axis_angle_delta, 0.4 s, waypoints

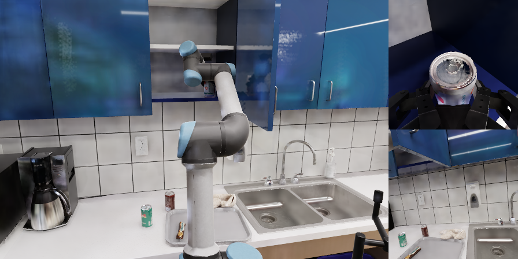R 673 -60 706, 63 -53 -58, -64 -77 0, 54. Camera -686 313 784, 95 -20 -22, -21 -98 0

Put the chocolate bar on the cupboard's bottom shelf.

position: -0.4 0.2 1.0; gripper: 7.9
